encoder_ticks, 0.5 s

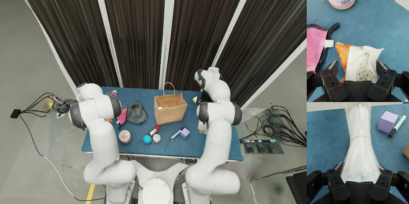R joints -4 51 -6 -73 5 80 133, 547 -325 87, -68 11 -73, 16 99 0, 55. L joints 5 27 24 -121 -20 118 135, 417 446 53, -31 -32 -89, -69 73 -2, 72. Camera -133 36 1229, 53 3 -85, 7 -100 1
2007,2626,1975,1216,2101,2961,3561,55,2110,2356,2316,675,1818,3388,3581,72

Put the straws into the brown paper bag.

2008,2627,1974,1216,2098,2962,3561,15,2095,2314,2331,649,1846,3380,3556,33
